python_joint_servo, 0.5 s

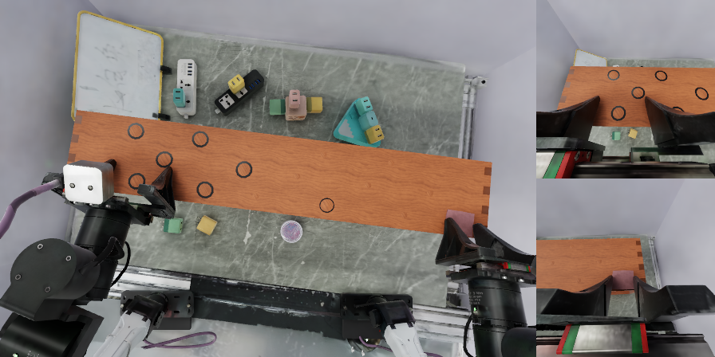R joints 8 52 80 -49 15 4, 259 -314 389, 93 -14 -34, -14 -99 3, 44. L joints -22 68 85 -38 -15 -5, 343 215 387, 93 -9 -35, -10 -100 0, 91. Camera 298 8 853, 7 -1 -100, 2 -100 1
right.servo_j([0.131, 0.911, 1.390, -0.852, 0.260, 0.071])
right.gripper.move(0.044)
left.servo_j([-0.376, 1.195, 1.491, -0.658, -0.255, -0.090])
left.gripper.move(0.091)

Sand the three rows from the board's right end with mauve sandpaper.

right.servo_j([-0.044, 0.895, 1.354, -0.920, 0.108, -0.041])
right.gripper.move(0.029)
left.servo_j([-0.376, 1.209, 1.474, -0.744, -0.251, -0.091])
left.gripper.move(0.092)
